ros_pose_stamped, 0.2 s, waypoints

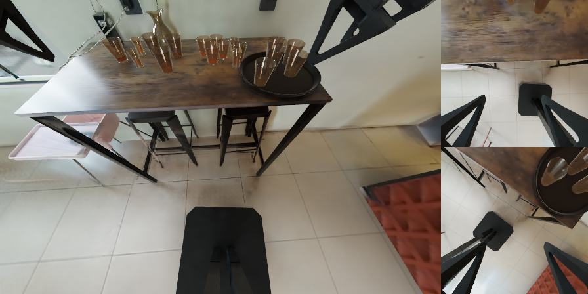R 457 -149 239, 27 21 -94, 62 -79 0, 99. L 463 397 222, 39 2 -92, 5 -100 0, 99. Base. Camera 216 26 327, 50 1 -86, 2 -100 0
right_pose: {position: {x: 0.4570, y: -0.1491, z: 0.2387}, orientation: {x: -0.930, y: -0.322, z: -0.166, w: 0.056}}
right_gripper: {position: 0.0989}
left_pose: {position: {x: 0.4626, y: 0.3967, z: 0.2216}, orientation: {x: -0.980, y: -0.023, z: -0.198, w: 0.007}}
left_gripper: {position: 0.0988}
base: {forward: 0.0000, left: 0.0000, turn_left: 0.000}

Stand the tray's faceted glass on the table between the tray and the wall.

right_pose: {position: {x: 0.4570, y: -0.1491, z: 0.2387}, orientation: {x: -0.931, y: -0.322, z: -0.166, w: 0.056}}
base: {forward: 0.0100, left: -0.0015, turn_left: -0.002}
